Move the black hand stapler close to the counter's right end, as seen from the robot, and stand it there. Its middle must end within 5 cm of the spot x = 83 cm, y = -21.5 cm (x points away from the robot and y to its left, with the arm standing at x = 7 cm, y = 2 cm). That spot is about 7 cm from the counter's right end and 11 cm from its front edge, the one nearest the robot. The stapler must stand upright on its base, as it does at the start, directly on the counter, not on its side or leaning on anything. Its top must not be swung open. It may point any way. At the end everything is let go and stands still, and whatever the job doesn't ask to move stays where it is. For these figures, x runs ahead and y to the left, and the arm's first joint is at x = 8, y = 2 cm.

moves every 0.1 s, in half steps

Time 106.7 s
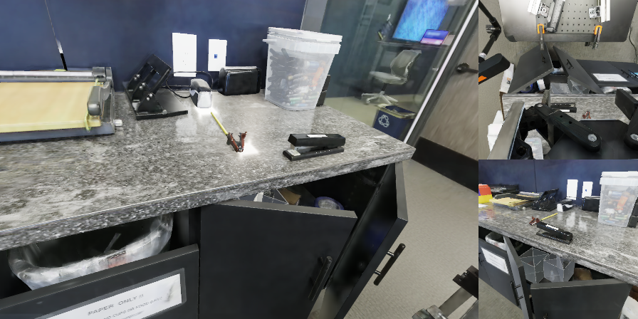C532 R618462300479598506416485449084e661409180

R484512521498518500500
R468524541496534498500
R440546574494550497500
R422566599492556495500
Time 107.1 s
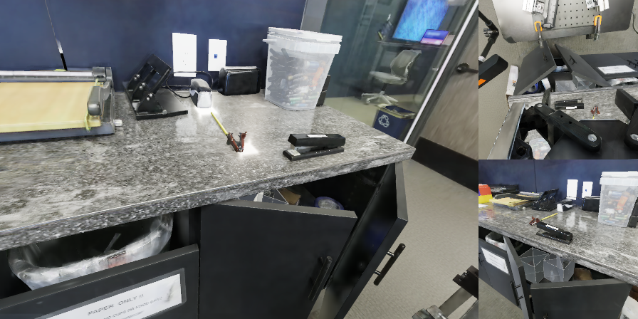C532 R613464305480598508409484462084e658406184

R410586616490560495500
R407600625488562495500
R409604632488562495500
R408604634488562497500
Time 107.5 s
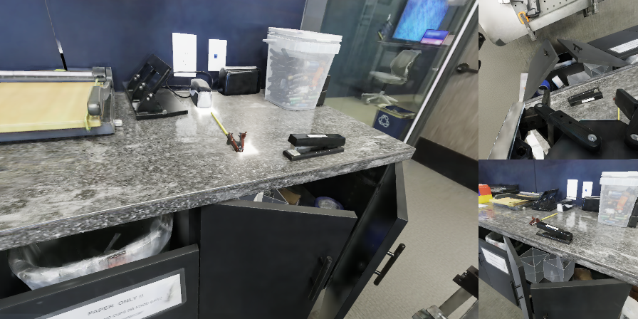C532 R599479321485599509401486491084e647398201

R410604634490564497500
R411606632490564497500
R411610630490564497500
R411614628490562497500
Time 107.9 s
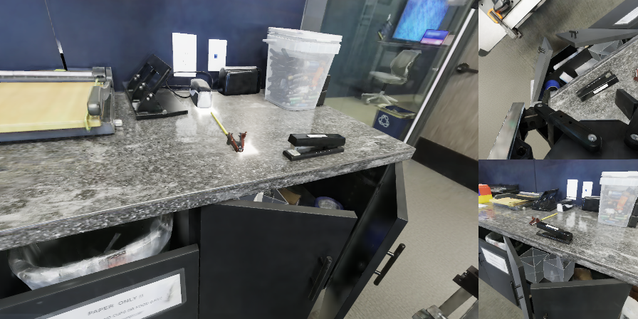C532 R588494335489599508402488518084e636394221

R413618628490562497500
R415622628492562495500
R417624628493562493500
R417628626493560493500
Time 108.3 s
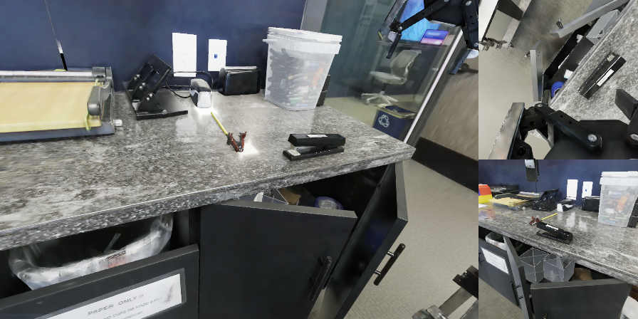C532 R575514352493600505414491551084e624401248

R415628624495560493500
R416630622495560493500
R424620613495562493500
R433610606495562493500
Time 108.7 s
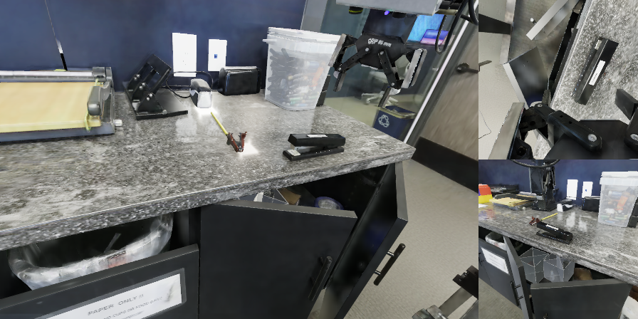C532 R563533366496600503433495574084e614414267

R449588589495560491500
R461568570493560491500
R475536548493544493500
R485514529494528495500
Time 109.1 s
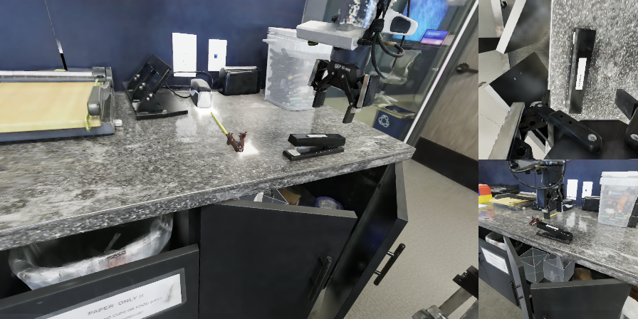C532 R558544375499600501454498589084e607426277

R492498515496514498500
R497492506496510498500
R500492502496506498500
R500494498496506498500
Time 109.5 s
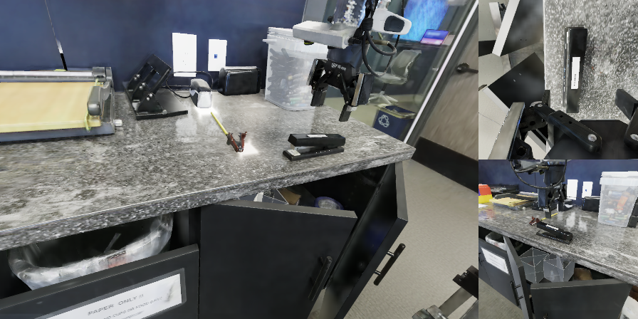C532 R557543377500600501457499590084e606428278

hold
hold
hold
hold
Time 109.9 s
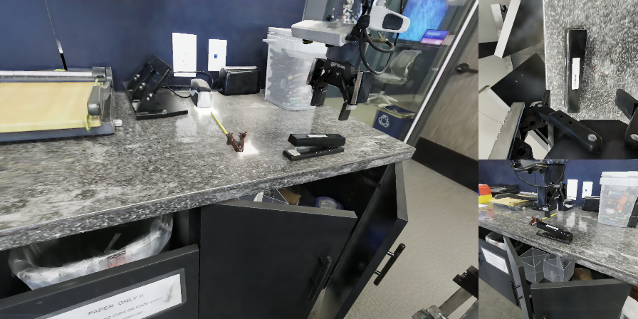C532 R557543376500600500458500591084e605428278

hold
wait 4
R496522498
R494544495
R494572495
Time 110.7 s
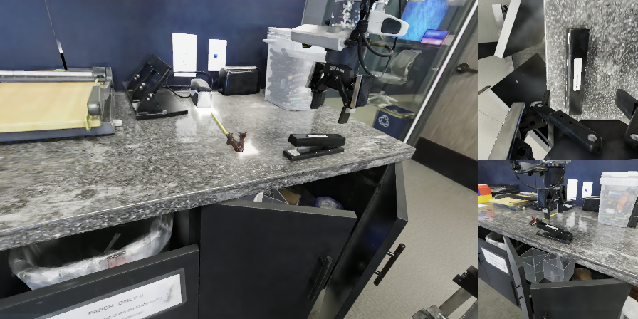C532 R557546375501600499459502591084e604430278

R492592497
R492590503
R493582507506500503500
R493562511506500503500
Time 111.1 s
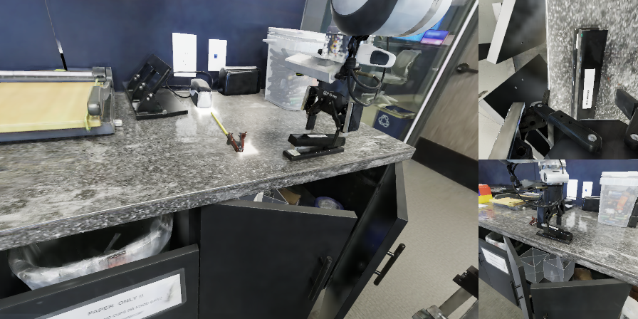C532 R557559374502600497458503591084e602435281

R493544513506500505500
R493530513506500505500
R493522513506500505500
R495514514506498503500
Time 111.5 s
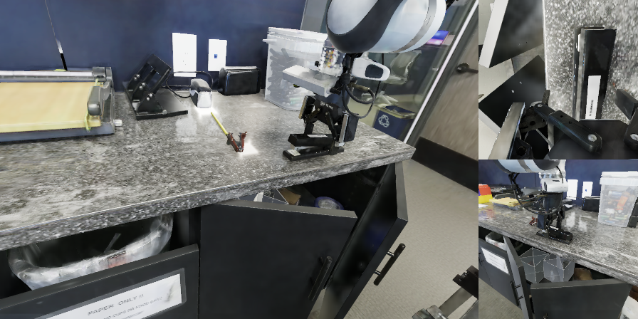C532 R557564374501600497459503591084e602438282

R495510512506498503500
R495506512506498503500
R495504512506498503500
R495504512506498503460
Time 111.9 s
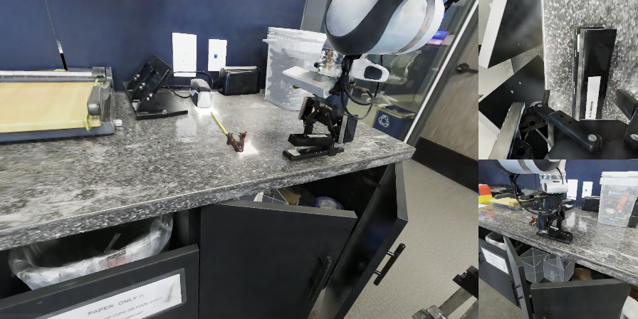C532 R557564374501600498459503591083e601438283

R495504512506498503460
R497506508504498502460
R500504504502498502460
R500502502502498500460
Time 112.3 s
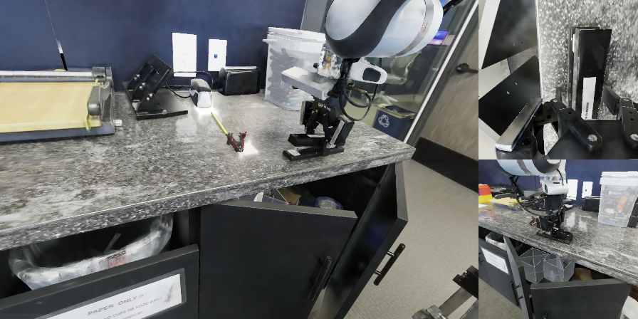C532 R556565376500600500459500591051e601439283

R500500500500498500460
R502498498500498500460
R502498498500498500462
R500498498500498500464
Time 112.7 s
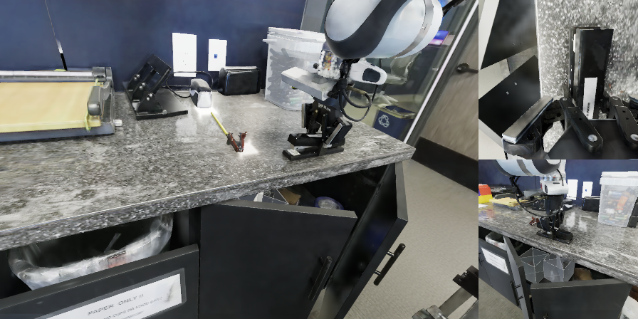C532 R556565376500600500459500591036e601439283

R500498498500498500465
R500480498500498500465
R500462498
R502442498
R500420498
R502410496
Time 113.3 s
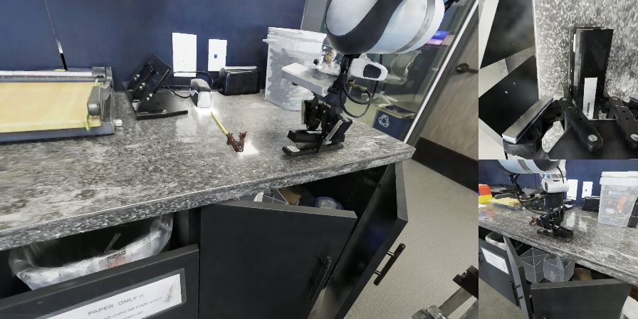C532 R555562377499600501459499591036e602438282

R505410492
R507428487
R510448483
R512464481
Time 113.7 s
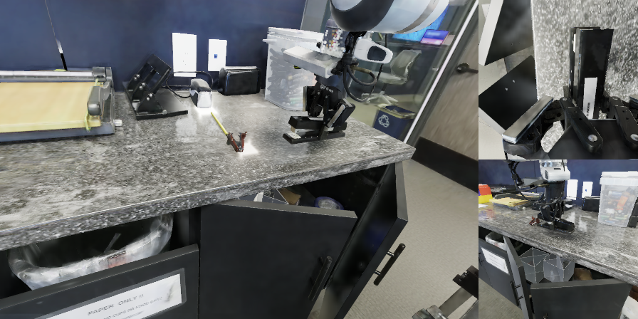C532 R555555378499600502459498591036e602435281

R512472479
R512472481
R512472481
R510474483
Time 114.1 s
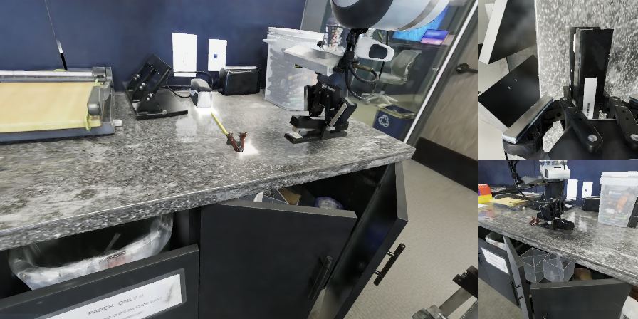C532 R555554377500600501458499591036e603434281

R507478487
R505486488
R503494492
R502502496
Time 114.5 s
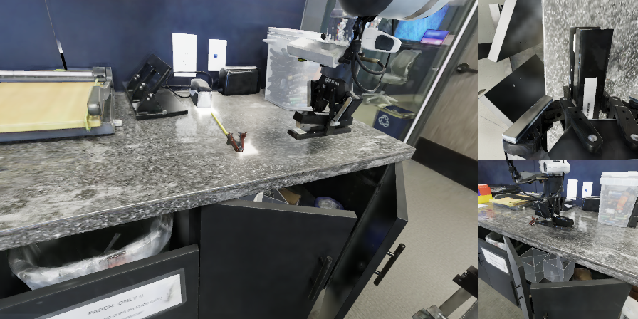C532 R556551375500600500458500591036e603432279

R500506500
R500506504
R497504506
R497502508
R495502508
R514502519
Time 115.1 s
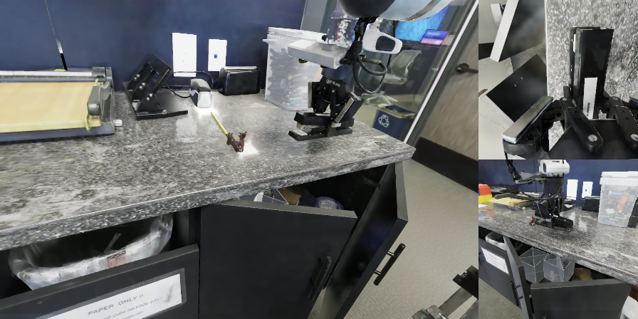C532 R557551375501600499458501591036e603431279

R531502531
R563502554
R585502575
R609504593
